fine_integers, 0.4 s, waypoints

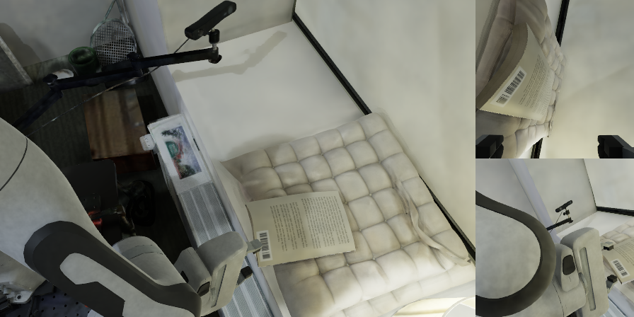R 492 -175 217, 91 30 -28, 22 22 95, 75. Camera 419 -383 938, 12 51 -85, 97 -23 0
49182,-17509,21722,10757,17256,11717,7482

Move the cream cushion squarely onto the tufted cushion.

49216,-17580,21517,10750,17270,11708,7800
